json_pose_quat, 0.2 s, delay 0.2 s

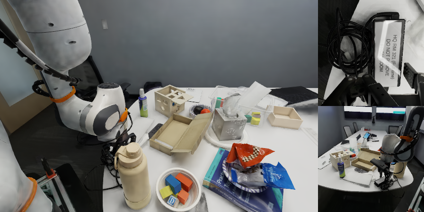R 316 122 37, 0 3 -100, 98 -18 0, 52. Camera 113 -340 587, 58 62 -53, 72 -70 -3
{"arm": {"position": [0.316, 0.122, 0.037], "rotation": [0.009, -0.769, -0.639, -0.010], "gripper": 0.052}}

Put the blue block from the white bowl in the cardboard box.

{"arm": {"position": [0.327, 0.113, 0.102], "rotation": [0.008, -0.767, -0.641, -0.007], "gripper": 0.051}}
